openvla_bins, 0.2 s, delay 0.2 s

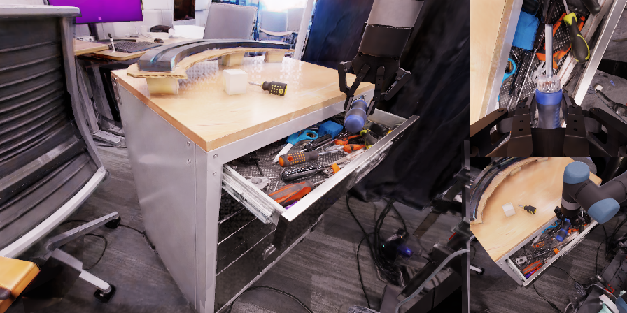R 275 -111 506, -5 83 55, 87 31 -38, 32. Camera 186, 8 -82 -56

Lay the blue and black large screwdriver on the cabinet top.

131 113 130 132 105 114 0
